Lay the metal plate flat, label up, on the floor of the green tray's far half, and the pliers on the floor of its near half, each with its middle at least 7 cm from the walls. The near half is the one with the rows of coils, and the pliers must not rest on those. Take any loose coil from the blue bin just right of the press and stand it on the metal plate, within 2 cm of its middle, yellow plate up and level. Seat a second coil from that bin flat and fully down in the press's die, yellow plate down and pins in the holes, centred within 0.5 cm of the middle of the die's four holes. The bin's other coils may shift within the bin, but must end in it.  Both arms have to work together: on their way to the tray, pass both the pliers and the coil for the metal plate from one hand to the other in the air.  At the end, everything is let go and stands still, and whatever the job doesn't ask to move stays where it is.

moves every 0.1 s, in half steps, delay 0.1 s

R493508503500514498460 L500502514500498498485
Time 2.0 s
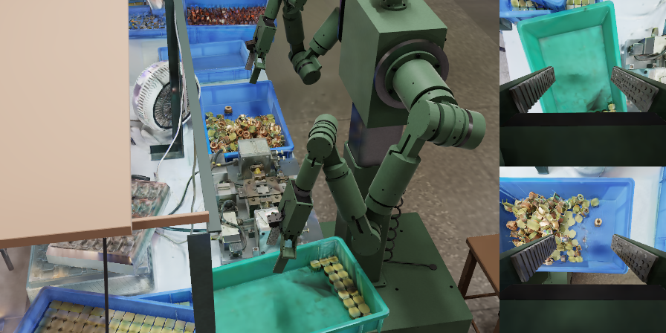C539 R499793741472596494482501598085e545780754 L515793522473596494486502599087e572775526

R489514506500528498460 L501502529501496496485
R485522508498544498466 L501502545503492494490
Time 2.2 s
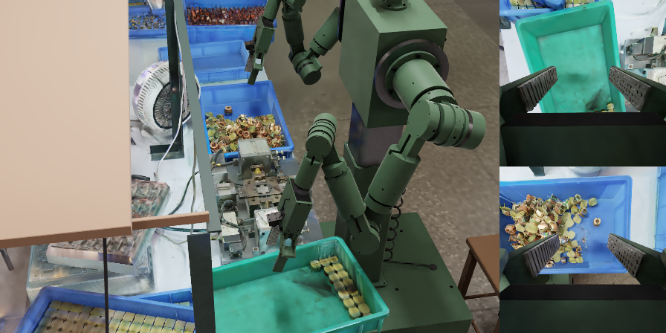C539 R498794741472596496490501599067e545780754 L515793524474596494485502599075e571775528

R478528509499556496486e508504499 L501504557503490492500
R476534510499562494500e503502494 L501506569504490490500
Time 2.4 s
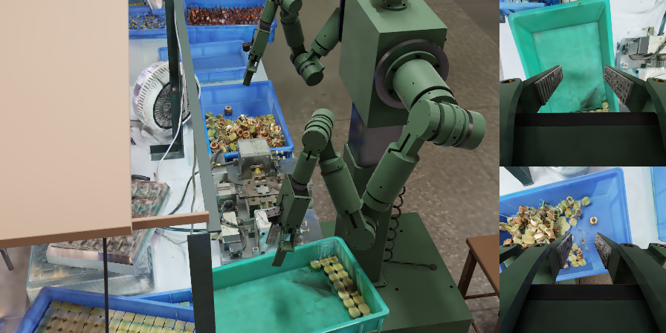C539 R496797742473596501509502600038e546780753 L516794529477597494481502598069e569775532

R475534514499564494505 L500506575506488489500
R476536510499564496500 L501506579506486489500
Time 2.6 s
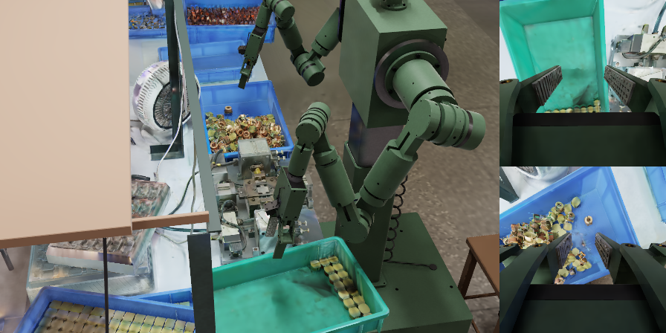C539 R494801744476597507533502594040e547780752 L516794536481598494477501597070e566775538

R474536510499564496500 L501504581504486488500
R476538510499566496500 L501504579504488488500
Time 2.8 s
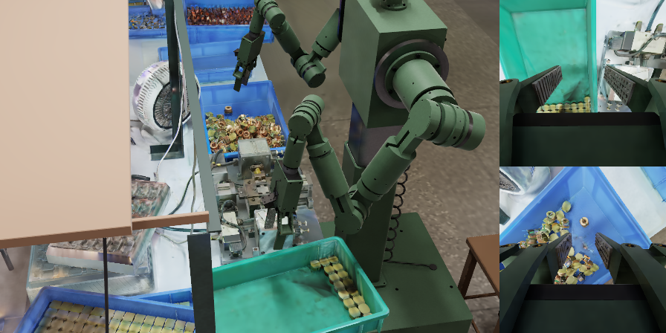C539 R491804745479597512555501583040e547781749 L516795545486599495472500596070e564774545

R474540510498566498500 L501506579506488491500
R474542510498566498500 L501506579506488491500
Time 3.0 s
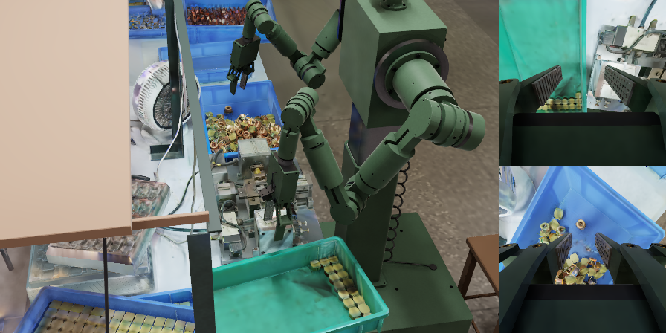C539 R488809746484597516574501567040e546780745 L516796553490599496467500594070e562772552

R476544510498566498500 L503506580504488488500
R476542510498564498500 L503504571504488488500
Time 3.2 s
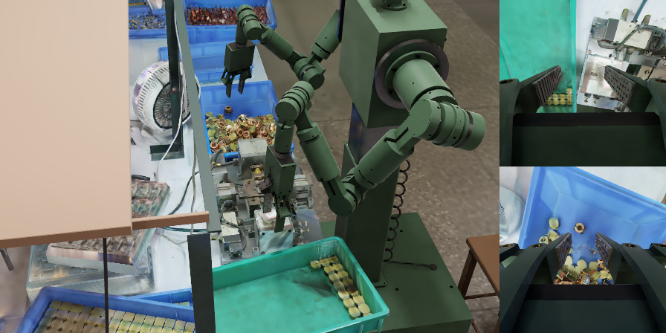C539 R485813747489598519589501546040e545780742 L517796562494600498463500593070e562771558

R476540510498560498500 L502504561504490490500
R481532507500548500500 L500504549503492494500
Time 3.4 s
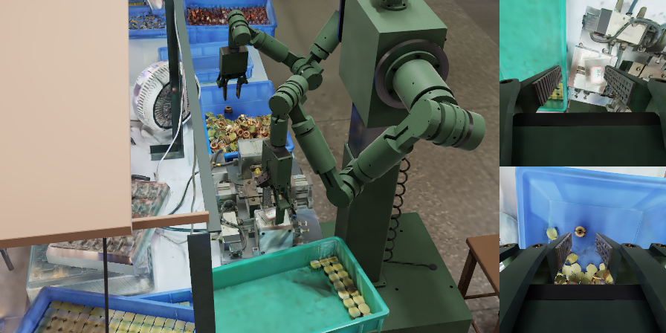C539 R483818749495598520597501523040e544779739 L517797569498600499459500591070e561770564

R487524504500536500500 L500502538503494496500
R494512501500518500500 L501500518
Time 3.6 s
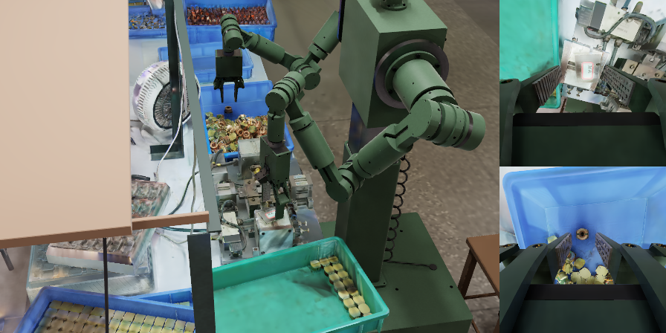C539 R481821749498598521600501507040e542778737 L517797574500600500456500590070e561769567

L501500504
hold
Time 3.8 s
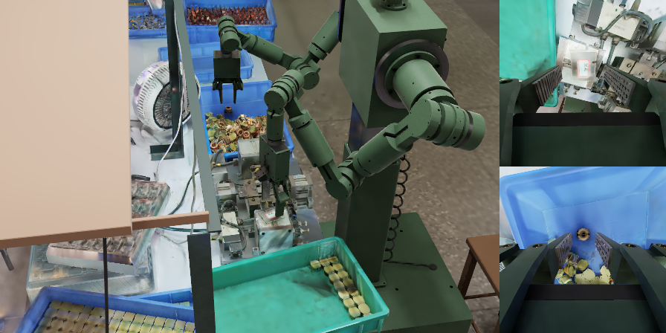C539 R480822749499598521600501502040e542778736 L517797575500600500456500590070e561768568

hold
R501522504500492500500 L498516502
R501546508500484500500 L495532503
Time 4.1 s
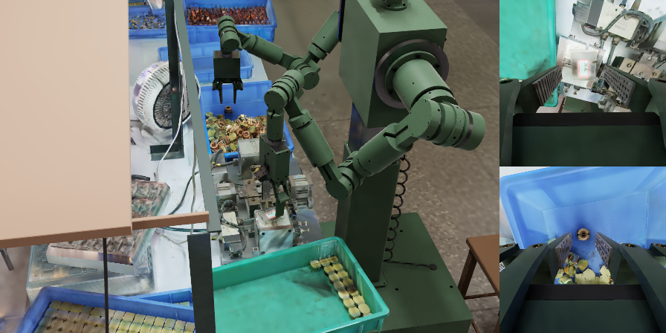C539 R480823749498598521600501503040e542778736 L517798575500600500456500590070e562769568

R503542509500486498500 L498528500
R503530507500492498500 L500520500
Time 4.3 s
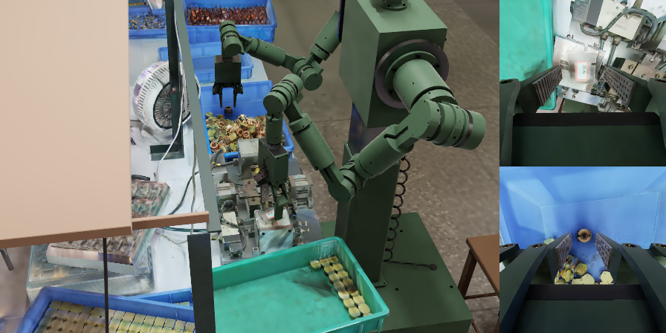C539 R480828750497598521600501509040e545780738 L516801576500600500455500590070e563770568

R501522504 L500516500
R501518504 L502514500
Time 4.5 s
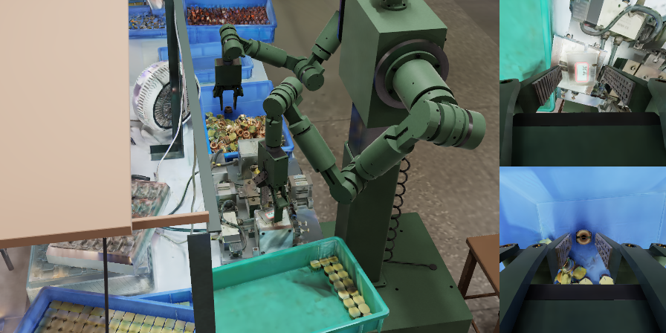C539 R480830751497598521599501511040e547781739 L516803576500600500455500590070e564771567

R500508502500500500479 L500508500500500498470e500504486
R502502502500500500479 L500502498500500498470e496502487
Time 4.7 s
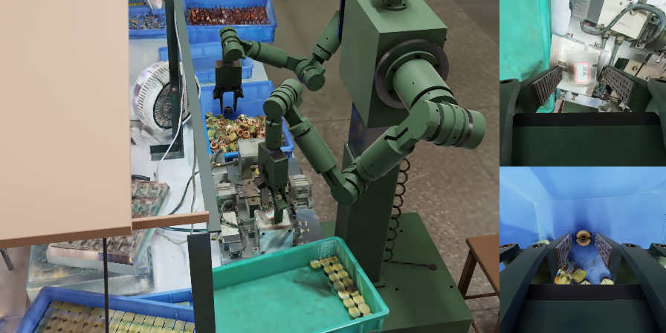C539 R480832751497598521599501511038e547781739 L516804576501600500455500589066e565771566

R500500500500500500485 L500500498500500500478
R500500500500500500493 L500498502500502500492
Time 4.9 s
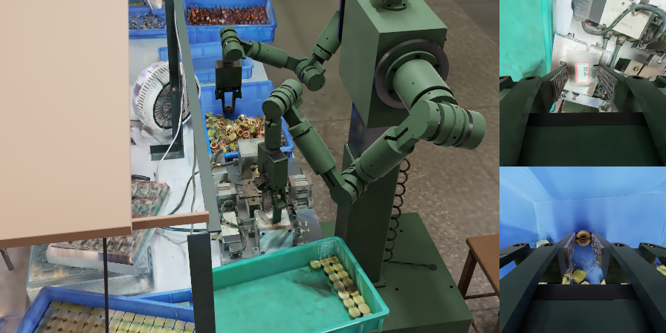C539 R480832751497598521599501511027e547781739 L516804575501600500455500589049e564771565

R500500500500500500493 L502496498500500500491
R500500500500500500493 L500498500500500500491
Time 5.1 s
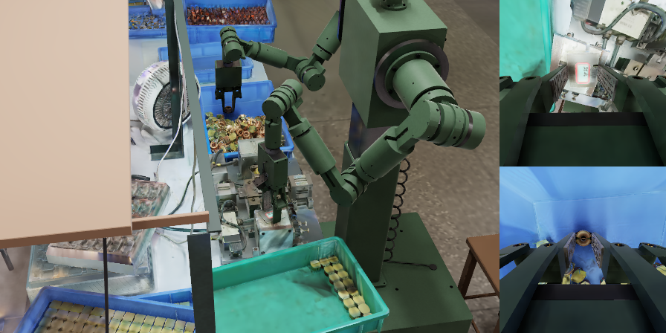C539 R480832751497598521599501511027e547781739 L516804575501600500455500589049e564771565

hold
hold
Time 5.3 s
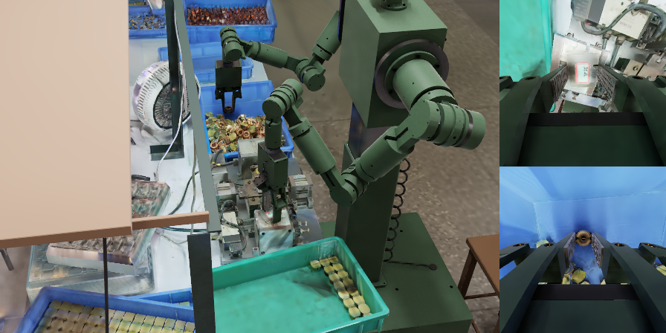C539 R480832751497598521599501511027e547781739 L516804575501600500455500589049e564771565

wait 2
R500472500 L500472490
R500442500 L497444481
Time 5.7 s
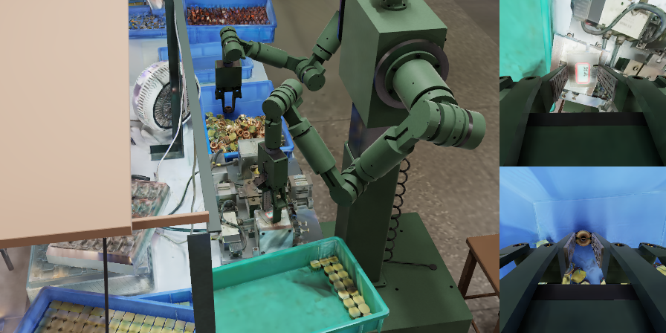C539 R481831751497598521599500511027e547781739 L517803575501600500455500589049e563770565

R497420491500478502490 L488466437
R497408483500456502490 L485496394
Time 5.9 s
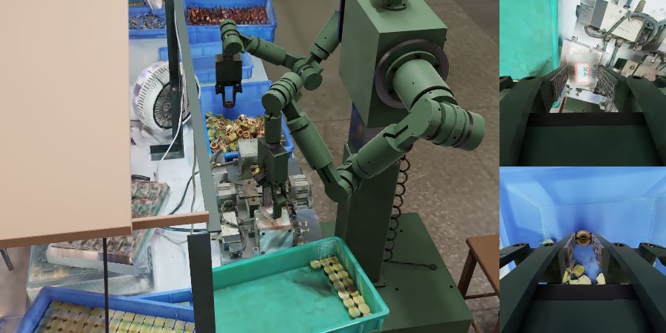C539 R481824751497598521599500515027e544779739 L516797571501600500455500589049e560768564

R498430477500440500490 L486514376
R498456473500432500490 L484522376
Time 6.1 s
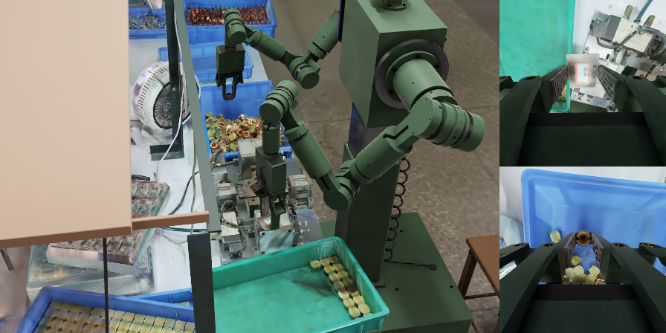C539 R481815749493598519594500534027e541778740 L514798559501600500456500590049e559769556

R502464464500430500490 L485538380
R503464454500428502490 L488552385500498500490
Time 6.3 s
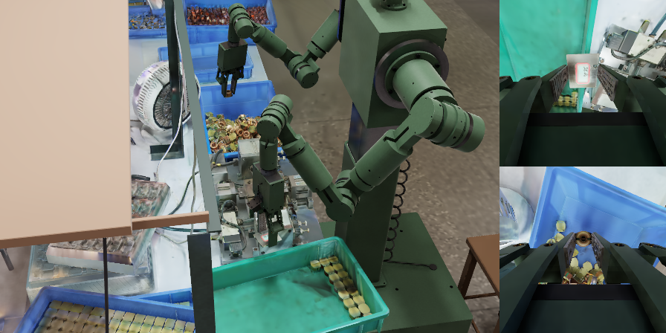C539 R481810745488598517582500557027e541778742 L512801546501600501456500590049e560770547

R509464433500428502490 L491566391
R512466413500430500490 L492576397
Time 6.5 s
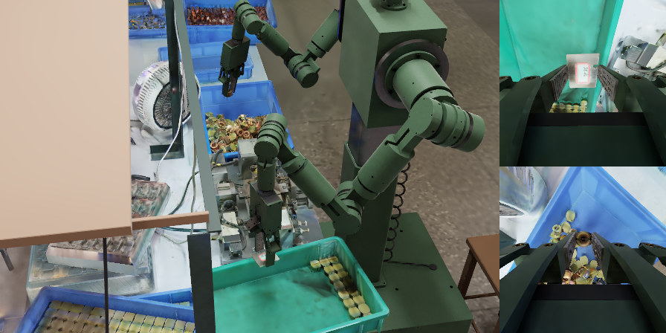C539 R481807739484598513563501578027e540777743 L511807534500600501455499589050e563772538

R513468395500436500490 L495580408
R516470385500442500490 L494578414
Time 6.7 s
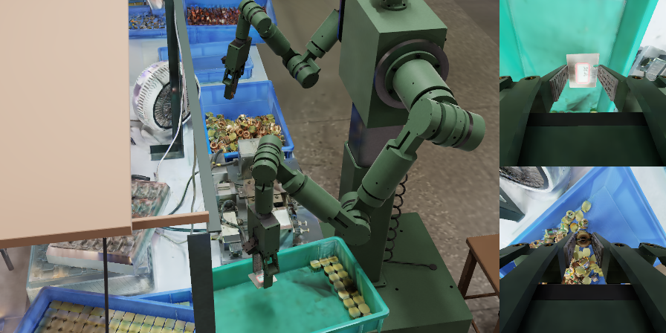C539 R483803729481598508541500591027e539776741 L509816524500600501455499589050e567774531

R519474380500450500490 L497572441
R521478380500458502490 L501566468
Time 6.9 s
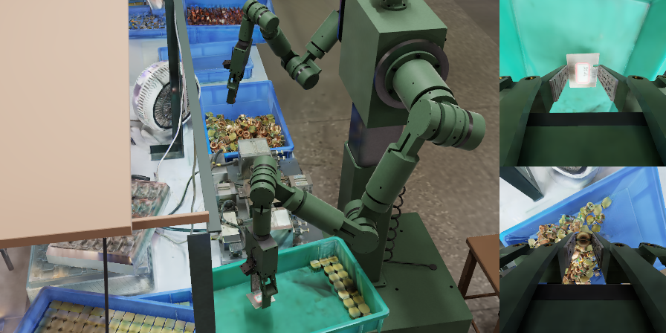C539 R485800717480598504521500598027e538775735 L508824516500600501455500589050e571775527

R523484380500466502490 L502554488
R525488381500472500490 L505542497
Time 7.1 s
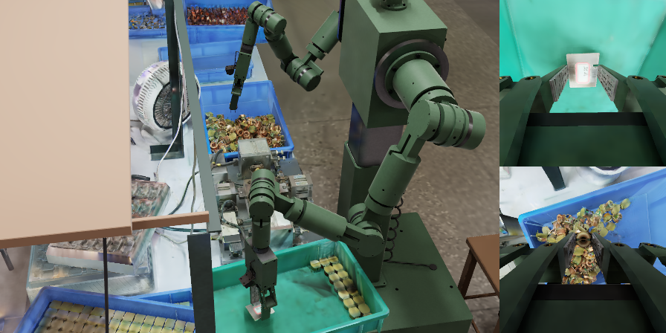C539 R487798704479598501507501600027e537773729 L508830513501600501455500589050e574776525

R529490381500480500490 L504530499
R531494381500486500490 L502522498
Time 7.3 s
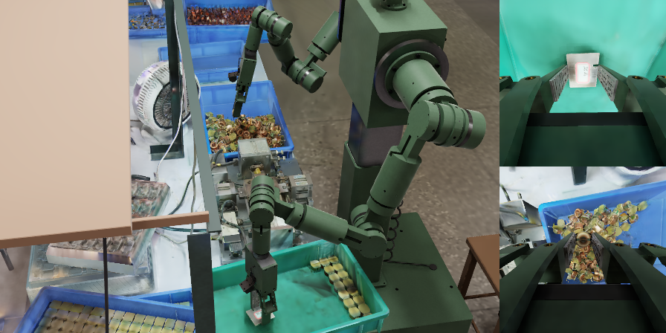C539 R490797691479598499498501600027e538771722 L509834513501600501455500589049e575777525

R531496381500490500490 L500510500
R531496381500490500490
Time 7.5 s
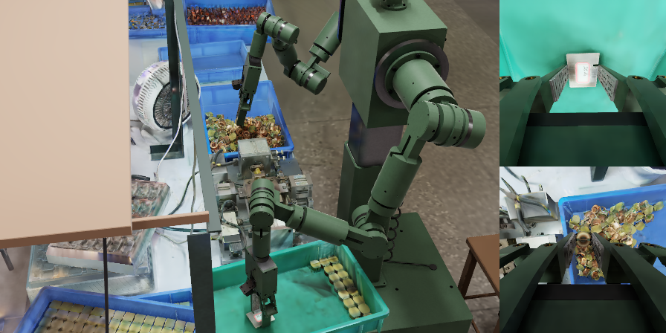C539 R493797678479598498493501600027e539769715 L509836513501600501455500589049e576777525

R531496381500490500490 L500500500500500500518
R531496383500490500490 L500500500500500500518
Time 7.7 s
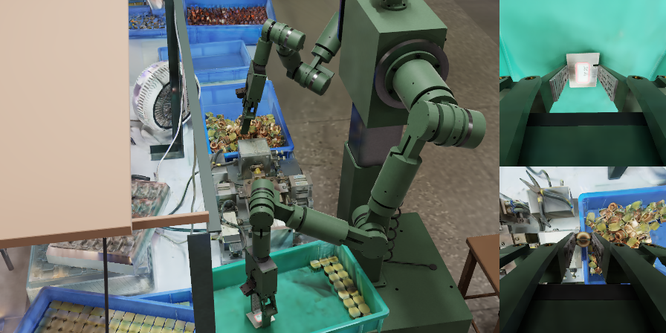C539 R496796665479598497490501599027e541766708 L509836513501600501455500589050e576777525

R533496384500492500490e498460451 L500476500500500500515
R533498386500494500490e493456454 L500450500
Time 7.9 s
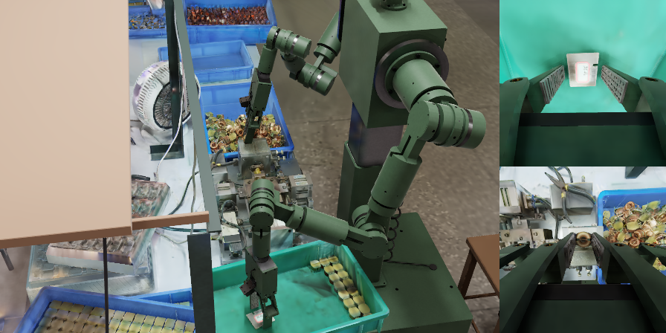C539 R500796653480598496487501599027e542762702 L509835513501600501455500589064e575777525

R528500399502494502490 L497420504
R531504408 L499400506
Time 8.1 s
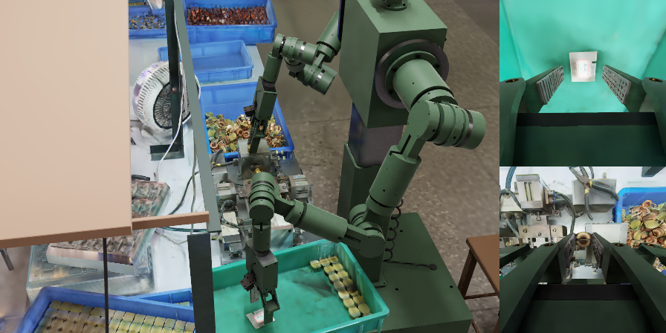C539 R503796641480598496485501599027e542758697 L509829513501600500455500589065e573775525

R533506410 L498396526502494498500
R533506410500498500504e487444466 L497398544503492496500
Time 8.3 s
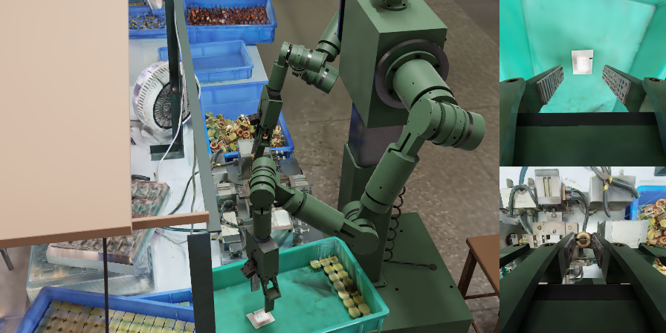C539 R506797631479598496484501599027e544753692 L510818514502600501454500589065e568772526

R526514427e468446483 L498412564505492495500
R513522447502500502490 L499428579505490493500
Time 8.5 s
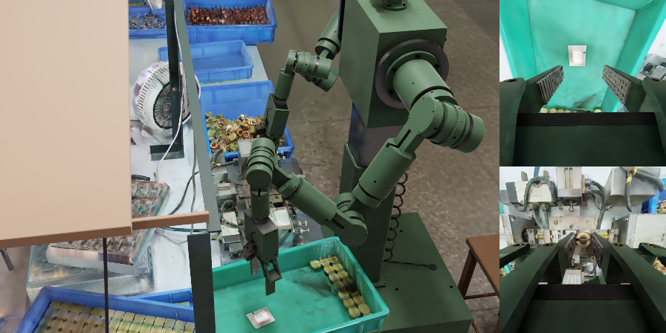C539 R510798621480598495483501599027e543748688 L510807520504600502451500587065e561769529

R507534467 L501448571505490493500
R501544484502500500504 L501464559505492495500
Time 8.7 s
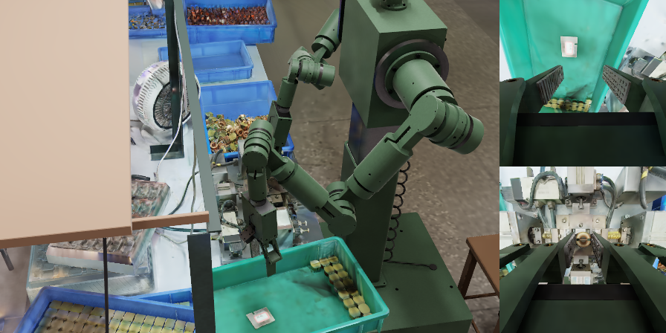C539 R511801616479598495483501599027e541744687 L510801528507600504448500585065e556765535

R501528494 L499482530
R500506502 L499496508
